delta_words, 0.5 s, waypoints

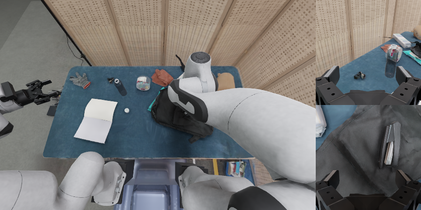R 160 674 318, 4 100 -1, 54 -3 -84, 85. L -583 589 341, 75 25 61, 63 -1 -78, 85. Camera 857, -1 93 37, 100 1 0

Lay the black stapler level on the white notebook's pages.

R right 63 down 6 near 38 cw 9 tipleft 2 L right 0 tipaway 0
